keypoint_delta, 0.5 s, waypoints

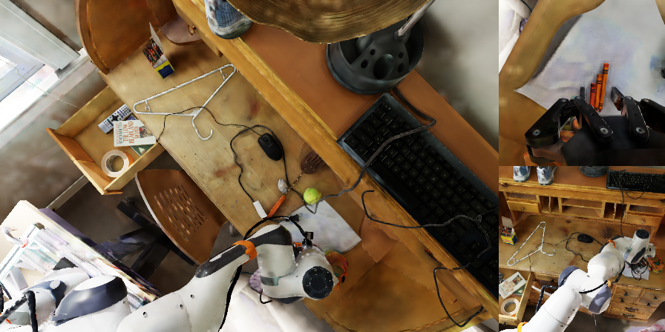R 199 906 -216, 13 99 -2, 12 0 99, 44. Camera 1091, 0 100 8, 100 0 0

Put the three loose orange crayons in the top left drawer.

R502502499511500542500499456
